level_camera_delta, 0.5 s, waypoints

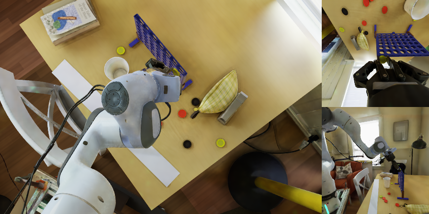R 37 982 215, 40 85 34, -63 -1 77, 31. Camera 1266, 0 99 12, 100 0 0

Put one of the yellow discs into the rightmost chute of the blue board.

R518504522503501494487
